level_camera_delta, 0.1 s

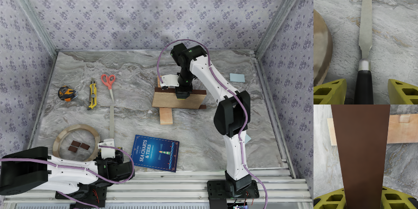R 102 824 521, -12 99 -2, -2 1 100, 22. L -195 945 304, -8 61 79, 99 -3 12, 43. Camera 971, 0 87 49, 100 0 0

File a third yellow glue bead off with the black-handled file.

R500502501498514500478 L493488498498500504501
